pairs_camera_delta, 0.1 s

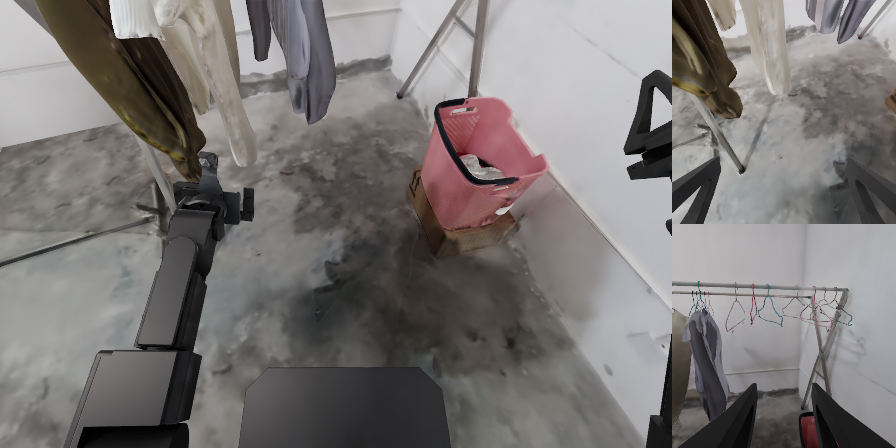R 345 -144 304, -10 -96 26, 99 -9 5, 42. L -241 -72 640, -8 -46 88, 99 8 13, 99. Base. Camera 1306, 0 -50 -86

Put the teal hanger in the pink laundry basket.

R: rotation rx=-0.1 ry=+0.0 rz=+0.1 grip=-1 | L: position x=+0 y=+0 z=+0 | base forward=+6 left=-8 turn_left=+0.7
